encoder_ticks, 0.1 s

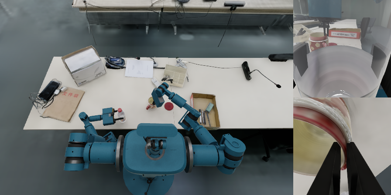R joints 151 -107 31 45 53 -85 -59, 511 -28 118, -5 23 -97, -93 -37 -4, 6. L joints -98 -99 55 -85 -77 113 93, 382 250 160, 18 -98 0, -98 -18 0, 62. Camera -139 45 1469, 47 0 -88, 2 -100 1
3761,828,2395,2560,2650,1080,1373,6,933,921,2675,1079,1174,3338,3111,62

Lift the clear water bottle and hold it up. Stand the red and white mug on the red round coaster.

3768,850,2429,2539,2654,1047,1230,0,931,923,2675,1084,1175,3336,3114,21
